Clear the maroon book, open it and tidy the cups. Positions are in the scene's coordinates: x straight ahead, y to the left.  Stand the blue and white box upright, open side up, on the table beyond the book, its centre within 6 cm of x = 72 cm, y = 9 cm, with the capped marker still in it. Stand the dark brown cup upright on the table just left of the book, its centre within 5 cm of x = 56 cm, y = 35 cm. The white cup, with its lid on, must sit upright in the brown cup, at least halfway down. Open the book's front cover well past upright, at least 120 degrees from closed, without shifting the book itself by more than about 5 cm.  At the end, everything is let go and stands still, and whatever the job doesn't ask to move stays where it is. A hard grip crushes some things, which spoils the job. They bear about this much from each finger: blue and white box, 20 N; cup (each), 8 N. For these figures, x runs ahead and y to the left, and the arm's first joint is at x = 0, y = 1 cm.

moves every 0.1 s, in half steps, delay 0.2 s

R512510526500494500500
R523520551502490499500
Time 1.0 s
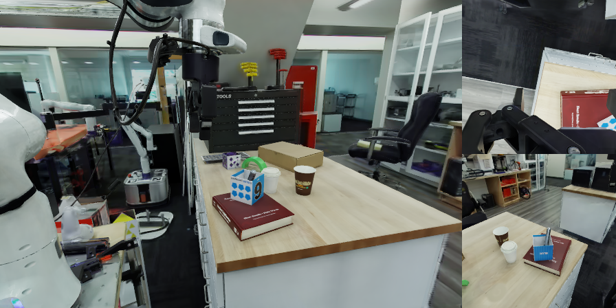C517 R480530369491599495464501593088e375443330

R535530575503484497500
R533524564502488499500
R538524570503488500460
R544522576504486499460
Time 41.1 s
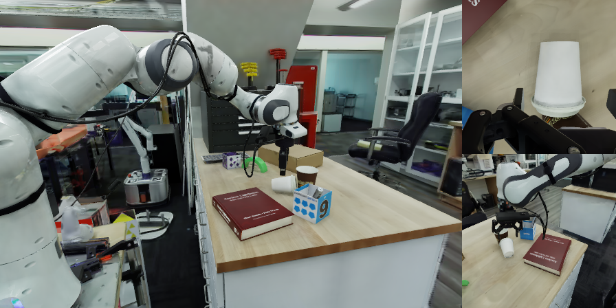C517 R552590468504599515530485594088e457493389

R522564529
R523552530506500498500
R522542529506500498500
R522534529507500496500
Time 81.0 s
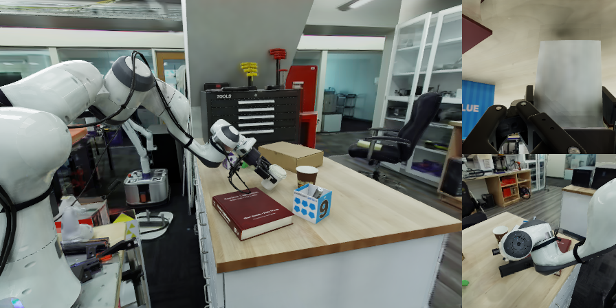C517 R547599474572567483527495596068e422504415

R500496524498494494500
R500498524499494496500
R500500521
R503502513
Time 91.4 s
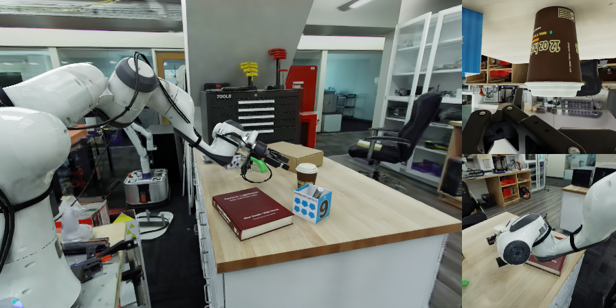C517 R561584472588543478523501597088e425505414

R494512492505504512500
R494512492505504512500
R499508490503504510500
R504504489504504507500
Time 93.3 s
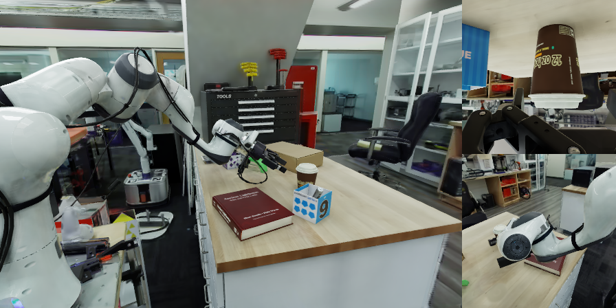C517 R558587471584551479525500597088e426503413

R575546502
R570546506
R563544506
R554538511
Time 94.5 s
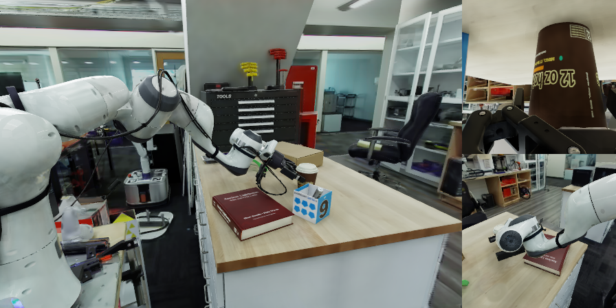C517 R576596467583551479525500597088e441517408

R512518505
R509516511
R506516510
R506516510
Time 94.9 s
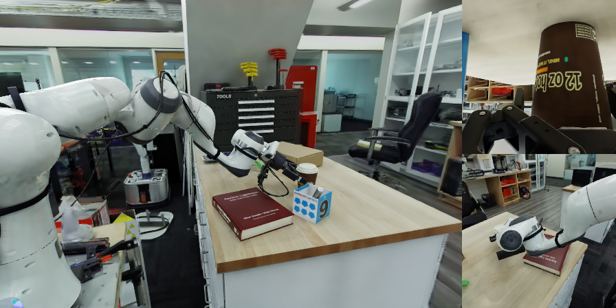C517 R578597465583551478525500597088e442518408

R506516510
R505514509
R505506509
R502500506
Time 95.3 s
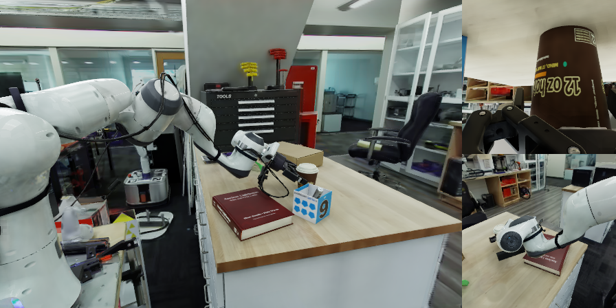C517 R578598466584551479524500597088e443519407

R503494503
R500492500
R499492498
R497496497
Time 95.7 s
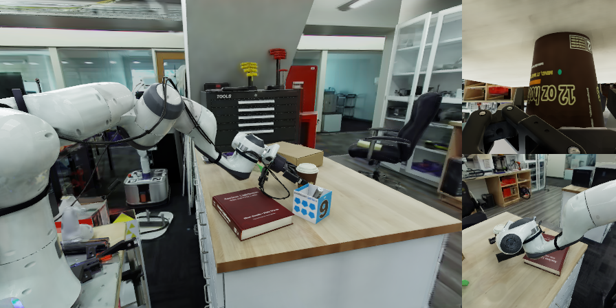C517 R579599467584550480524500597088e444522407

R499498496
R499498496
hold
hold
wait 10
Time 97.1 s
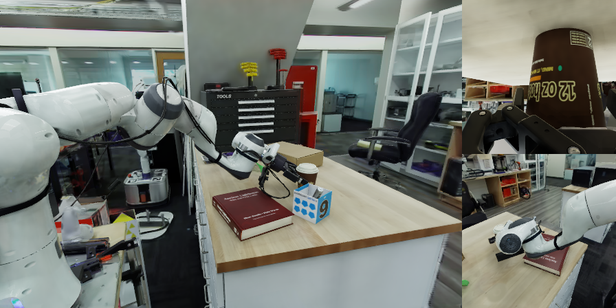C517 R579599467584550479524500597088e444522407

hold
R497498503500500500492
R498498501500500500492
R498500501500500500494
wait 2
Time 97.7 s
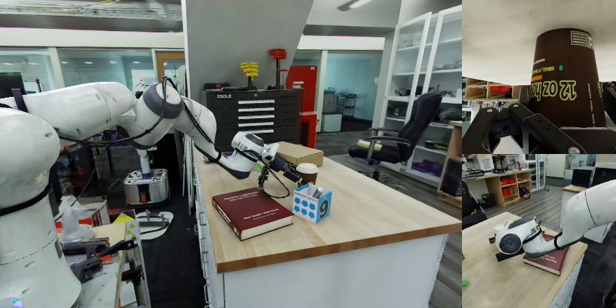C517 R578599467584550479524500597080e443521407

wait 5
R500492497
R499484493
R499476493
R498470494
R497466497
R497464500
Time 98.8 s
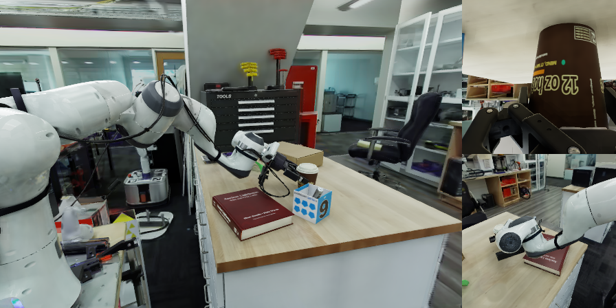C517 R579597466584549478525501597080e443520407

R498462501
R500462503
R501464504
R501468507
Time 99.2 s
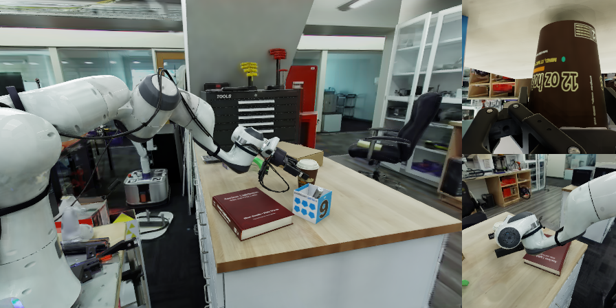C517 R578591466584549477526500597080e442516408

R501480504
R500490503
hold
hold
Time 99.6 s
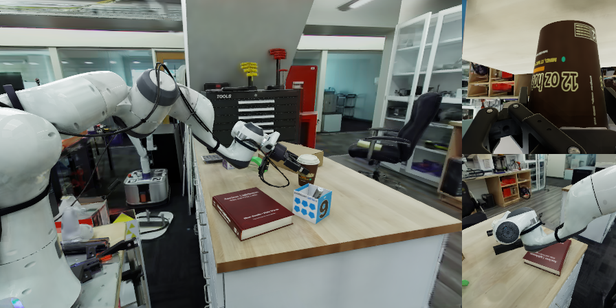C517 R579587466584550478525500597080e441513408

hold
R501498504
R501498504
R501498504
R501498504
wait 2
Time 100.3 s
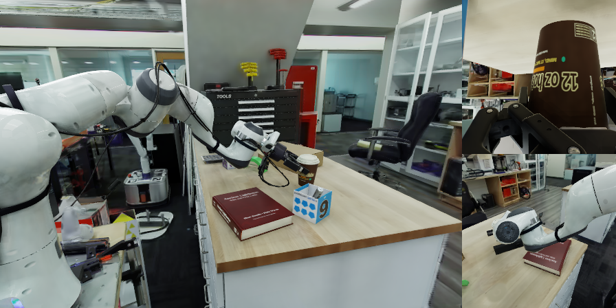C517 R578587466584550478525500597080e441513408

hold
hold
hold
hold
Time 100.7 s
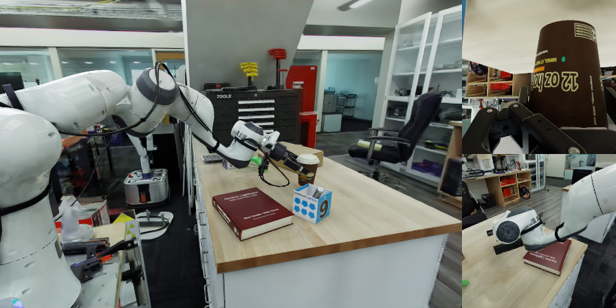C517 R578587467584550479524501597080e441512408

R470496502501498502500
R441490505501496502500
R425488504501496502500
R409480501503496500500
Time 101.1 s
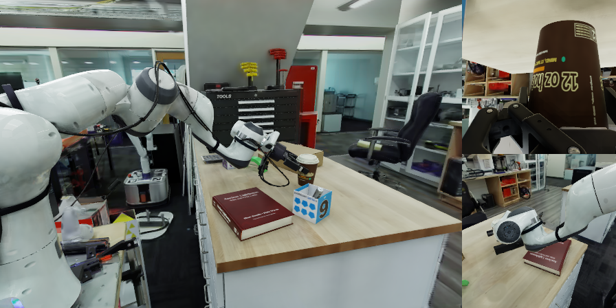C517 R577587467584550480523501597080e439511408

R404476495502496499500
R412476489
R410476484503498497500
R412476486504496499500
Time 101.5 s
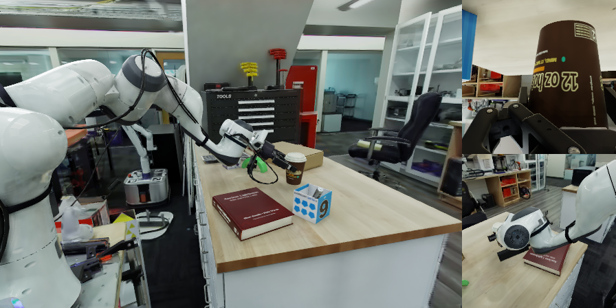C517 R565586471585551484517502598080e430503412

R420476484504496499500
R419476485504498499500
R416476488506498498500
R426476490505498496500
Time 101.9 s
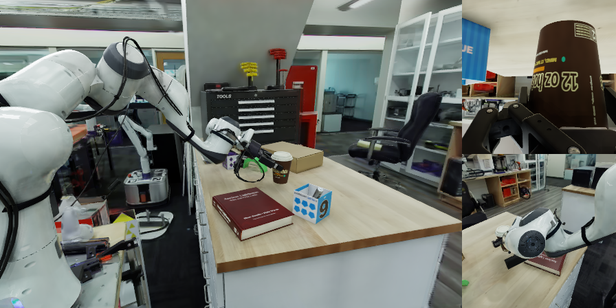C517 R551584471585551488513503599080e419495413

R421476491505496496500
R421478494505496496500
R428476493507496496500
R427476494507498496500
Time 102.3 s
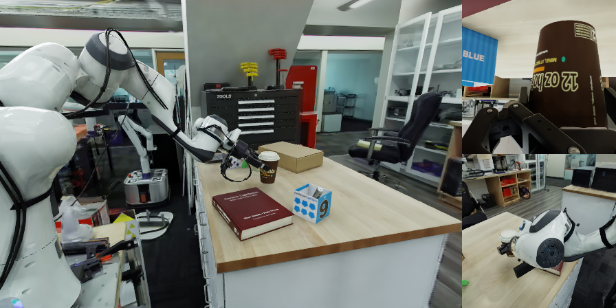C517 R537584472585552491508503600080e408490413

R425474496507496496500
R434474496506498495500
R431472499506496495500
R429470500506496495500
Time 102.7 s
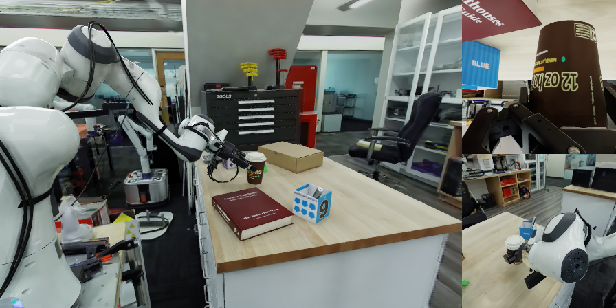C517 R523585472585552495504503600080e398486412

R436470502507498496500
R434478503507498496500
R434488503509498495500
R456486501509498495500
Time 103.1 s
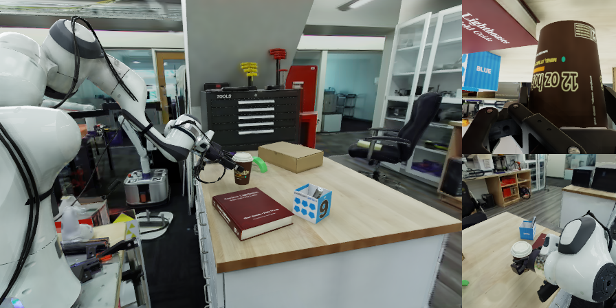C517 R510585473585552499499504600080e389483410

R482506500508500494500
R507520502508504494500
R522520505508504494500
R529526509509504492500
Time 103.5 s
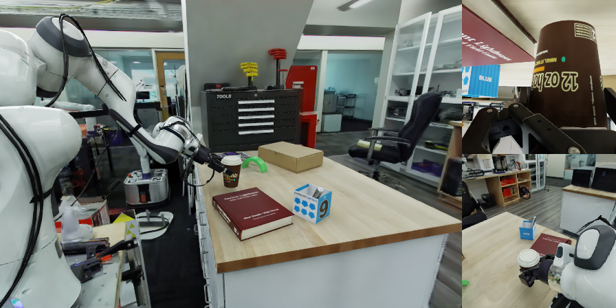C517 R499588472585553501496504600080e382482408

R530526514509504492500
R531524518509504492500
R531518521508504491500
R533512527508502491500
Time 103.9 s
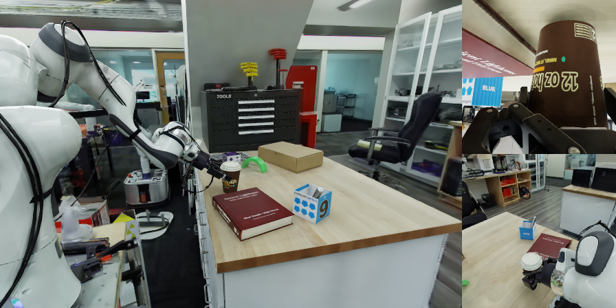C517 R499594470585553501497504600080e381486410

R533506530509502492500
R526500528509502492508
R521494527509504492508
R515490527509504492506
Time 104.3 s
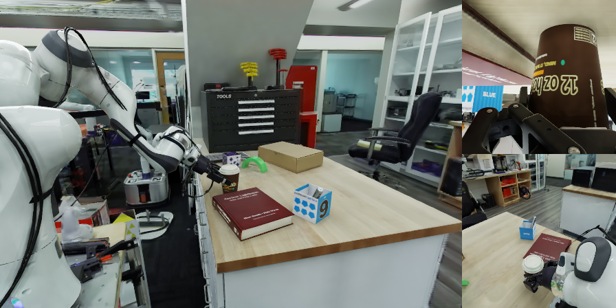C517 R498598470585553500497504600081e381489411

R518486527509504492500
R521484524509504492500
R524482525508504491500
R525480523508504491500
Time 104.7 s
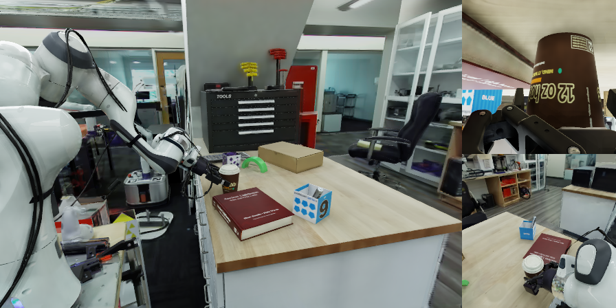C517 R497600470584554501496504600088e381489411

R525480523508504491500
R525480523508504491500
R524482519508504491500
R523486512505504493500
R515494505503504495500
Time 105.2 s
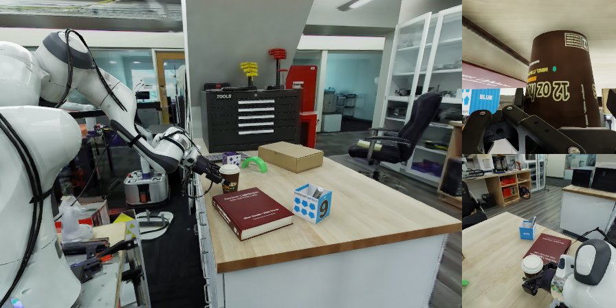C517 R498598472585553502497502600088e381490411

R508498501
hold
hold
hold
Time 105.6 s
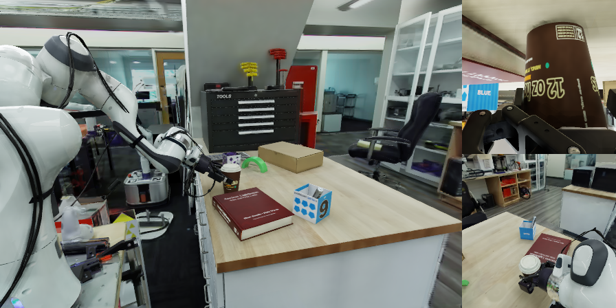C517 R501597473586550502498500600088e381491412

hold
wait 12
R492498488
R485498479
R474494472
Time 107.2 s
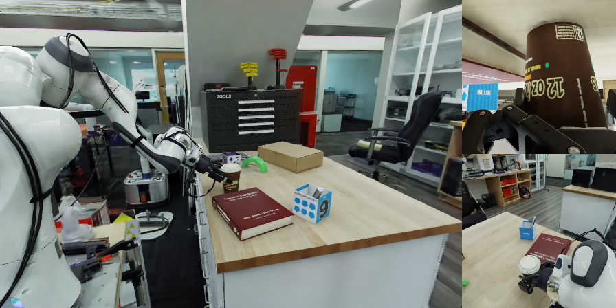C517 R501597473587550502498500600088e380492412

R464492473
R441482480
R423474487
R431474490
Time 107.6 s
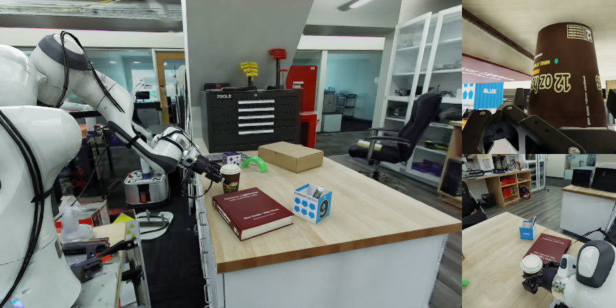C517 R497597470587550501499501600088e377490411

R433450492500500513500
R436430489501502523500
R457406490500502537500
R474388488498500549500
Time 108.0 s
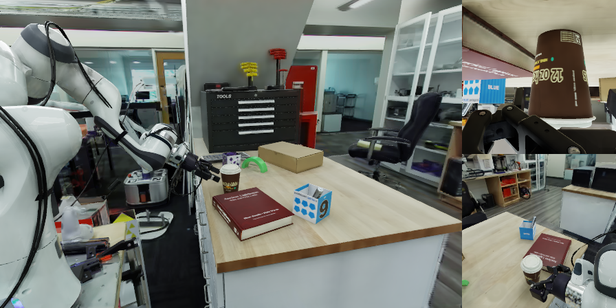C517 R487592470586550502498500600088e373483406

R496382483497498558500
R513380478495494562500
R530388474494490563500
R542390472494484561500
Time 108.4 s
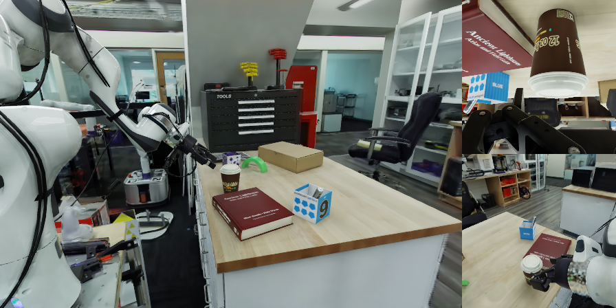C517 R484577470576565500499501600088e383465395

R555416472493480556460
R564440474492478552460
R549466487495482534460
R556494492493484529460
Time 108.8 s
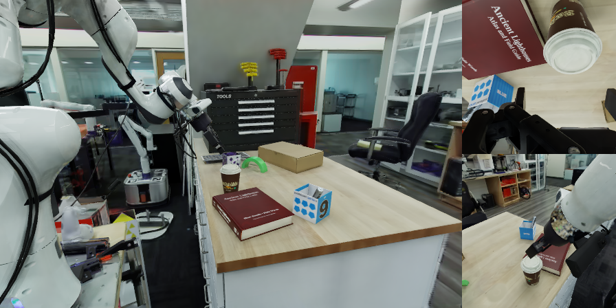C517 R492563464552585500494504600079e402450379

R562518492492484531466
R556522497491486526476
R574530494490486525486
R584540494489484528500
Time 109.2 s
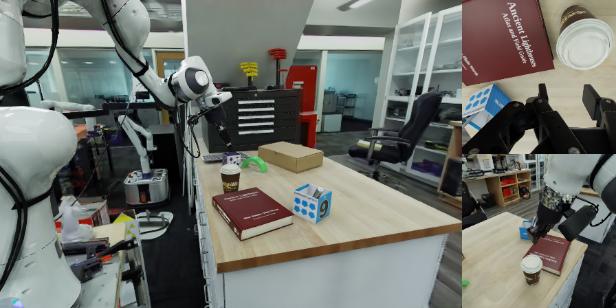C517 R499561460534594502485504599038e410449375

R580544498491486523500
R588552496490486525500
R590560494491486526500
R587562497491486526500
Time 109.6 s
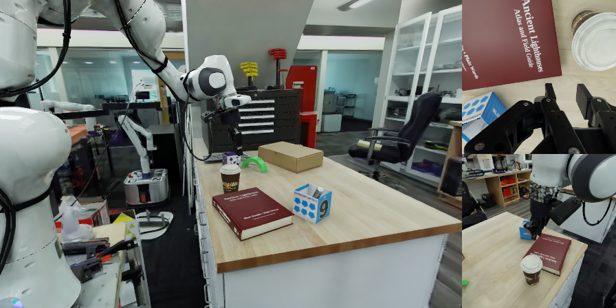C517 R507565456520598500478504598029e417452379

R592566497491486526500
R595572495489486528500
R592572497489488528500
R594578496491488529500
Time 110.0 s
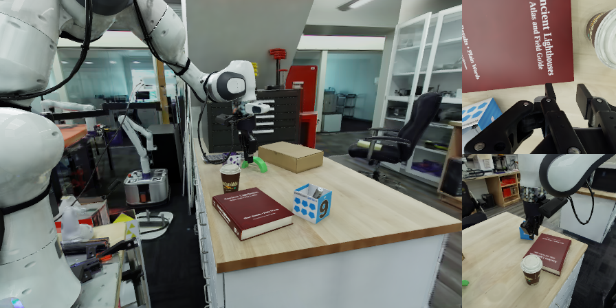C517 R516571452504600497471504596029e426460385

R594582496491488529500
R592582497492488528500
R576568503494490518500
R566568507496492514500
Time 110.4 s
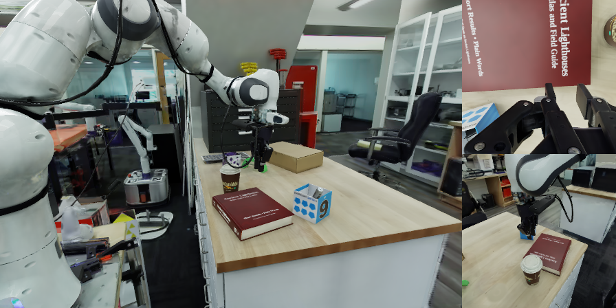C517 R525579449488599493465503594029e438471389

R553562507496494511500
R546558508496494511500
R544554505498496510500
R541550502498496507500
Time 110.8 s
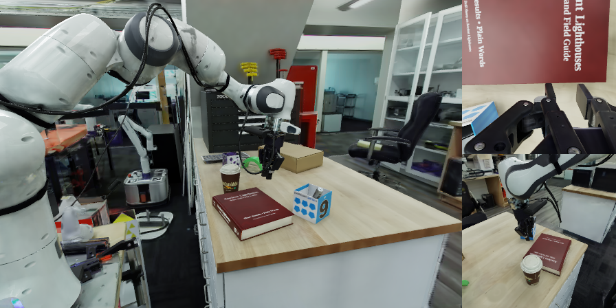C517 R531586448480597490461502592029e448483392

R540546500498498507500
R537542500
R534540500498498504500
R533540498498498504500
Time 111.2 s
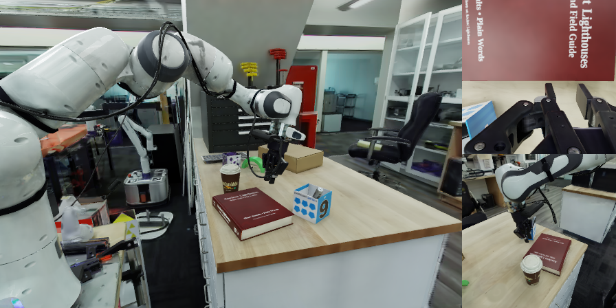C517 R534590447476596488459501591029e453491392

R531540500
R528536499
R526532499
R521526500e523548493
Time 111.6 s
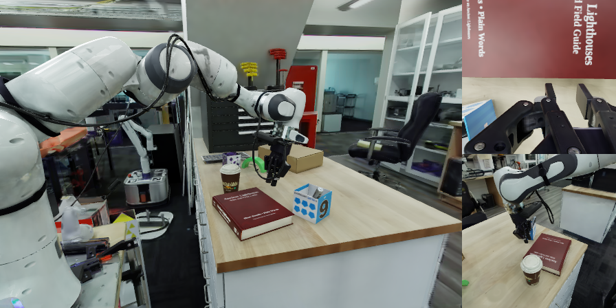C517 R535593447473596487458500591029e456497392

R518522500
R519520497
R520518496
R517512499
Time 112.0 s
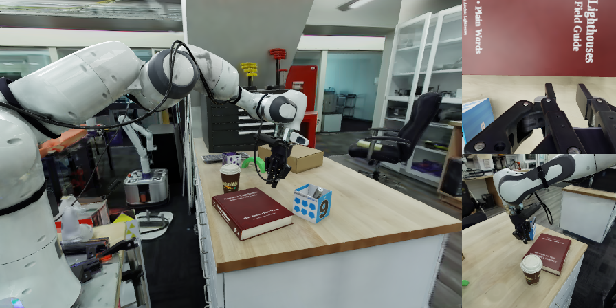C517 R536595448472595488458499591029e458500391

R511502501
R505496503
R501492502
R500494500
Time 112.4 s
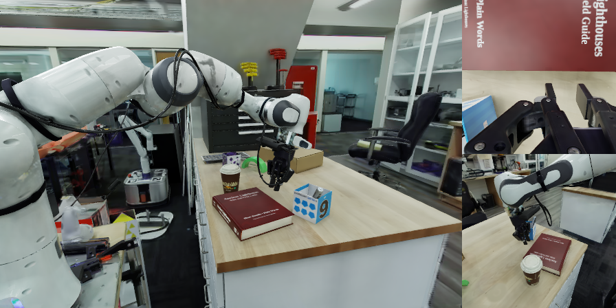C517 R538597447473595488458499591029e459503391

R499498498
R497500497
R496500498
R496500498
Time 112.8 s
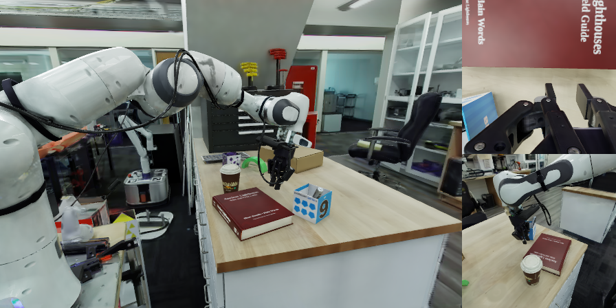C517 R539596447474596487458500591029e459504391

R496500498
R496500498
R496500498
R496500498
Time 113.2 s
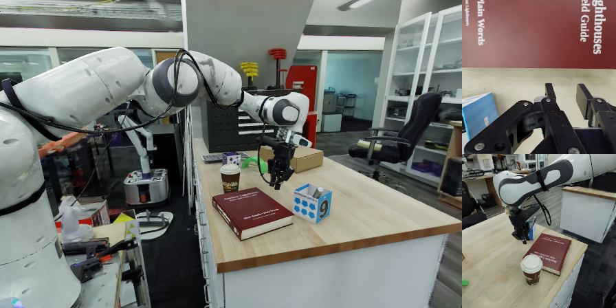C517 R539597447474596487458500591029e459504391

R496500498
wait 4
R502496499
R502496499
hold
hold
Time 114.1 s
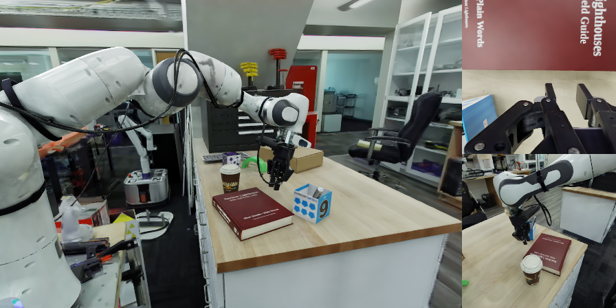C517 R538597447473595487458501591029e459504391

hold
hold
hold
hold
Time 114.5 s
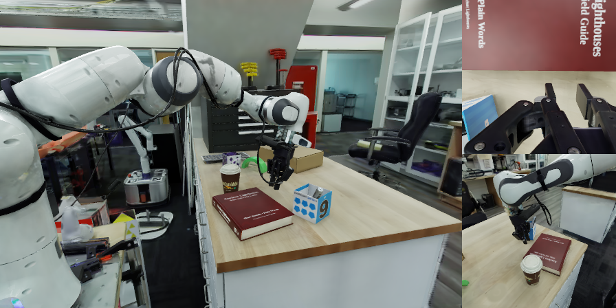C517 R538596447473595487458500591029e459503391

R497524500
R496548498
R492566497e501518504
R489576496
R486560496
R485540495
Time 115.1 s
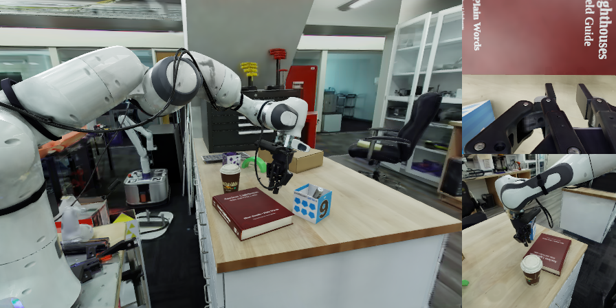C517 R537602446473595487459501591029e458503391

R485518495
R485498495
R484482493
R481474490
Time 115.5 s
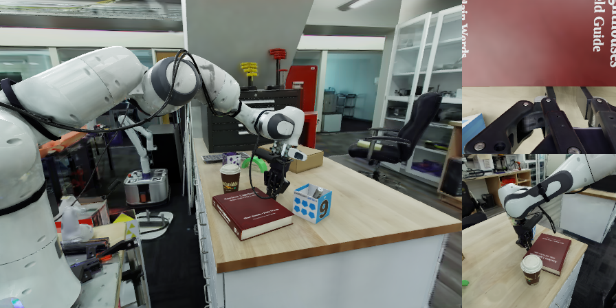C517 R535608446474596487459502591029e457502392

R478472490
R476472487500496506500
R471468485501496507500
R467466483499496508500
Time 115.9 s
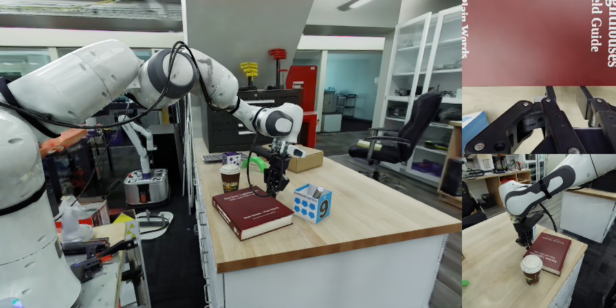C517 R535605446476596488460501591029e456498392

R462456480499496508500
R458448478498496507500
R448434473497496508500
R440422470497498508500
